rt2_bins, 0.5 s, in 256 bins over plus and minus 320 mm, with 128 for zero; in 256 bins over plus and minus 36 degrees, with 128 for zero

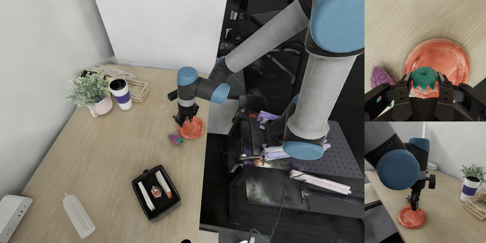R 470 -6 57, 0 0 -100, -73 -68 0, 39. Camera 427 506 766, 7 -58 -81, -99 -12 0

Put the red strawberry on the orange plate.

0 128 128 123 128 128 128 255
